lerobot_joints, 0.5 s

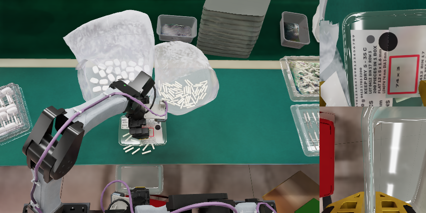R joints 91 128 66 -28 30 1, 73 43 -70, 49 1 -87, 87 0 49, 7. L joints -37 121 85 -46 14 52, 318 25 31, -2 -28 -96, -100 0 2, 92. Camera 8 4 869, 40 -4 -91, -1 -100 3
{"right_j1.pos": 91.2, "right_j2.pos": 128.4, "right_j3.pos": 66.3, "right_j4.pos": -28.0, "right_j5.pos": 29.8, "right_j6.pos": 1.4, "right_grip.pos": 7, "left_j1.pos": -36.6, "left_j2.pos": 120.7, "left_j3.pos": 85.4, "left_j4.pos": -45.8, "left_j5.pos": 14.2, "left_j6.pos": 52.0, "left_grip.pos": 99}

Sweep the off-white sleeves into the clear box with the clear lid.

{"right_j1.pos": 91.2, "right_j2.pos": 128.4, "right_j3.pos": 66.3, "right_j4.pos": -28.0, "right_j5.pos": 29.8, "right_j6.pos": 1.4, "right_grip.pos": 0, "left_j1.pos": -39.0, "left_j2.pos": 117.4, "left_j3.pos": 77.8, "left_j4.pos": -45.3, "left_j5.pos": 15.8, "left_j6.pos": 50.0, "left_grip.pos": 100}
